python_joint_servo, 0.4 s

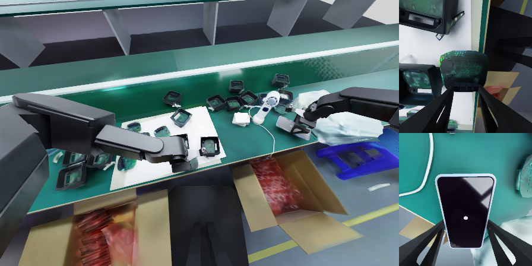R joints -69 57 104 -56 -57 45 38, 540 -479 49, 3 2 -100, 83 -56 1, 78. L joints 60 -33 -113 121 52 21 -71, 348 101 59, 2 -1 -100, -98 -21 -2, 46. Torso joints 40. Base. Camera 220 28 551, 49 0 -87, 0 -100 0
right.servo_j([-1.198, 0.994, 1.812, -0.980, -0.997, 0.782, 0.655])
right.gripper.move(0.078)
left.servo_j([1.049, -0.584, -1.975, 2.104, 0.911, 0.368, -1.240])
left.gripper.move(0.046)
torso.move(0.040)
base.move(0.000, 0.000, 0.000)

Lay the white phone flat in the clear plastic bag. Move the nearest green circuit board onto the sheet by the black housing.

right.servo_j([-1.169, 0.970, 1.812, -0.946, -0.979, 0.782, 0.619])
right.gripper.move(0.067)
left.servo_j([1.047, -0.578, -1.988, 2.064, 0.910, 0.363, -1.214])
left.gripper.move(0.036)
base.move(0.000, 0.000, 0.001)
